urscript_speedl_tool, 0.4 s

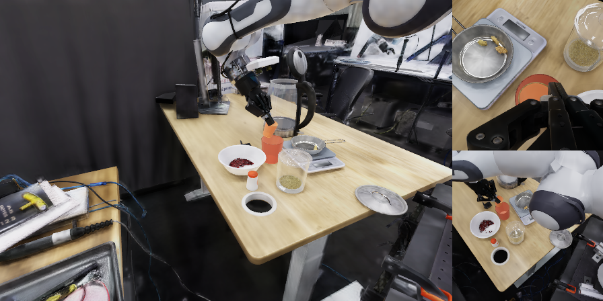R 138 269 675, 51 77 -38, -59 0 -80, 2. Camera 418, -1 49 87, 100 2 0

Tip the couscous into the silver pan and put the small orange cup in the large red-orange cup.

speedl(in_tool([-0.052, 0.001, 0.064, 0.00, 0.00, 0.00]), a=5)
rq_move(255)
